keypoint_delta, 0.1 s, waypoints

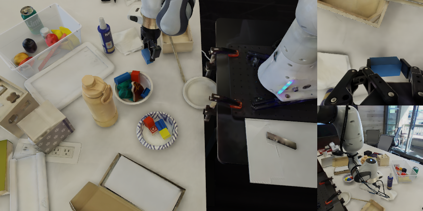R -38 869 690, -9 99 -9, 43 -5 -90, 59. Camera 921, 0 89 46, 100 0 0

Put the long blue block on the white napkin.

R499523502517499467482503539
